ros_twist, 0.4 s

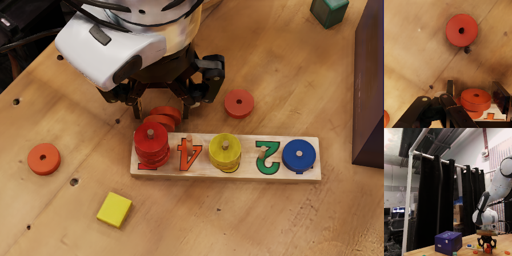R 534 -82 19, -1 0 -100, 75 66 -1, 48. Camera 768 -289 581, -30 34 -89, 75 67 0

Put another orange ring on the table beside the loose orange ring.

twist: {linear: {x: 0.001, y: -0.001, z: 0.001}, angular: {x: 0.00, y: 0.00, z: 0.00}}
gripper: {position: 0.047}
